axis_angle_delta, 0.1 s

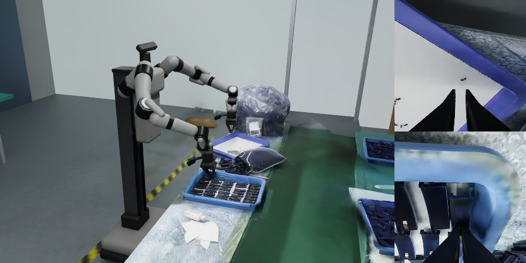R 442 -219 23, 15 9 -99, -11 99 7, 2. L 403 323 76, 0 1 -100, -17 99 0, 11. Camera 906 -1720 836, -32 88 -34, 94 34 0

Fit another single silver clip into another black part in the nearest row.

right position: 0.1 0.0 0.0; rotation: 0.45 -0.69 -0.56 0.4; gripper: 0.2
left position: 0.2 -0.1 0.1; rotation: -0.26 0.94 -0.21 0.3; gripper: 1.2
